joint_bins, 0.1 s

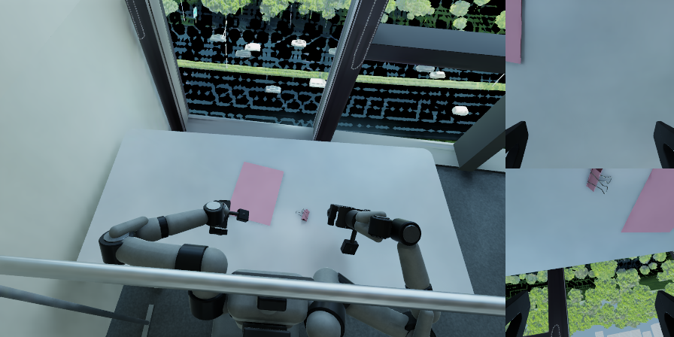R joints 43 77 100 -138 23 -65 -90, 293 -244 343, 51 13 -85, 1 99 16, 89. L joints -55 74 -74 -142 -6 59 -58, 299 182 153, -1 0 -100, -100 -1 1, 89. Camera -108 45 1259, 52 2 -85, 8 -100 2

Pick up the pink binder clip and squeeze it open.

122 128 116 131 127 132 133 252 128 128 128 128 128 128 128 253
